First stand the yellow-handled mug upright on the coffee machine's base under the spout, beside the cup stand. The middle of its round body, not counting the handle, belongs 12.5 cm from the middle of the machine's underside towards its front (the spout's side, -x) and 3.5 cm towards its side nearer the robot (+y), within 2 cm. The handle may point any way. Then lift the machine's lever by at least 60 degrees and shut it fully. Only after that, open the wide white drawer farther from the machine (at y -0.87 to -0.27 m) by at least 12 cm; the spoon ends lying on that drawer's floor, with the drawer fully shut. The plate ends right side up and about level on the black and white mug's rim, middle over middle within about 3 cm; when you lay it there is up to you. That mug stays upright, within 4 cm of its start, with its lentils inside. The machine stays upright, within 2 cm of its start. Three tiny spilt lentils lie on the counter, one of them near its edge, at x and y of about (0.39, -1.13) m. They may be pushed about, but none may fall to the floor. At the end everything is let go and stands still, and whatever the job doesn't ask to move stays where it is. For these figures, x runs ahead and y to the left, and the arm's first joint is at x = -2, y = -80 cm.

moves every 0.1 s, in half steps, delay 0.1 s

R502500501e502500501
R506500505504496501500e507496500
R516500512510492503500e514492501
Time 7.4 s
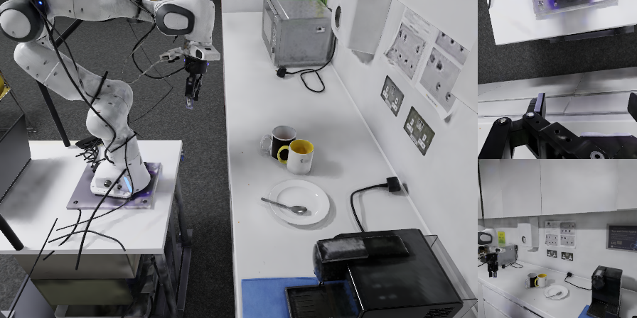C542 R460660497484596475510527596088e354582490

R529500519518486503500e523486502
R543500526528480503500e535480503
R556498532533476502500e548476503
R571494532539474501500e556470504
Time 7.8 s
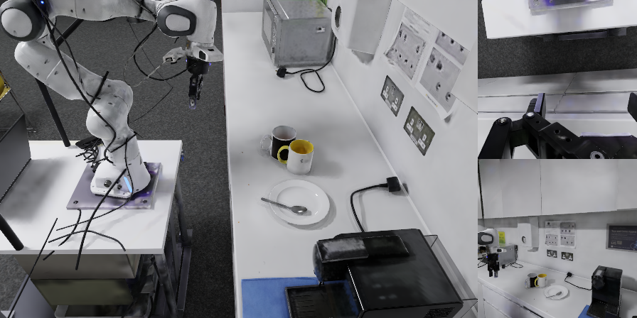C542 R464660500485597482501518598088e357581490

R583492532543472499500e568468505
R595490530547468497500e578466505
R605488526546466494500e585464503
R617488519547466490500e592466500
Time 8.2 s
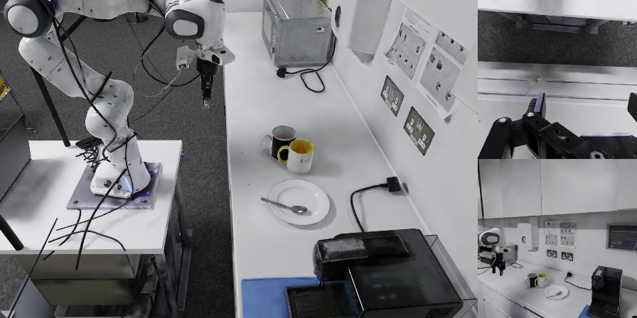C542 R474660504488599500486498599088e365577490

R627486509548466486500e598468498
R636486498547466480500e601470495
R643484484545468473500e603474492
R649486470541470468500e606478488
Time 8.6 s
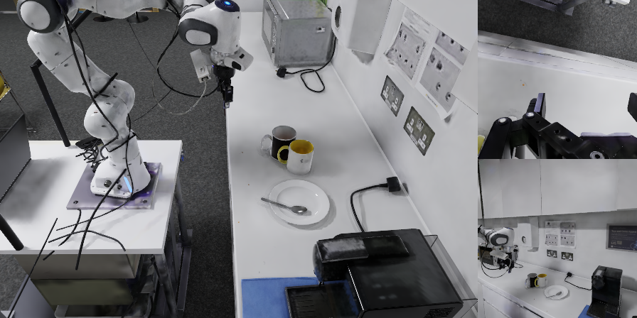C542 R492659505495598522468478592088e376573489

R652488456536472465500e605482486
R653490441531474461500e606486481
R652492426526478457500e605490478
R649496413522480457500e602496476
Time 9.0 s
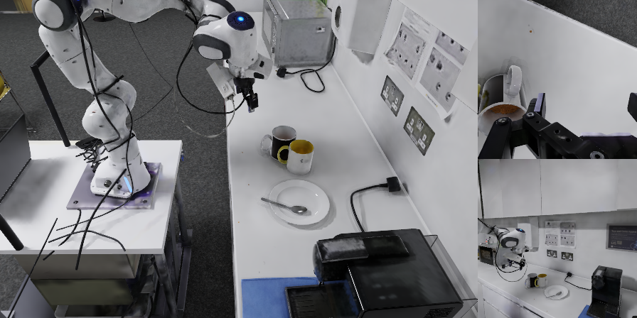C542 R512658497509592538452471583088e390571487

R641500400515484456500e598500475
R632504391509486457500e595504473
R623508384504490458500e589506474
R612510381501492458500e582510473
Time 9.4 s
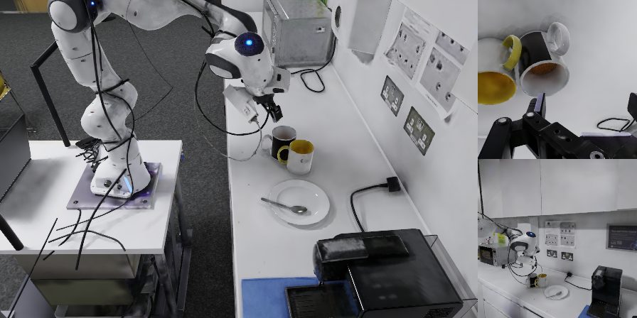C542 R530660482525586544442477578088e402571484

R601512380497494460500e576512474
R588512384493494465500e568512475
R575510391491496468500e559512477
R566508404490496473500e551512478
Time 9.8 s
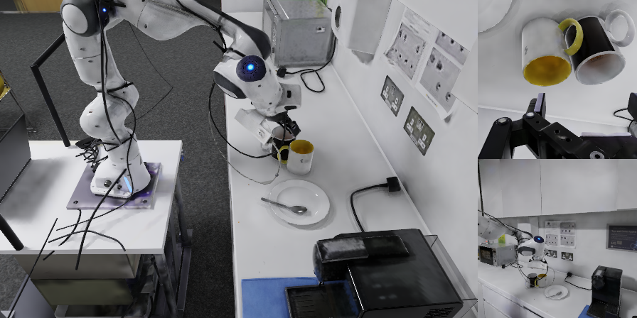C542 R541663465538582543437489577088e411572480

R553506418491498476500e543512482
R543502435491498481500e533510485
R533498452493500485500e523506489
R524494471496500489500e515504493
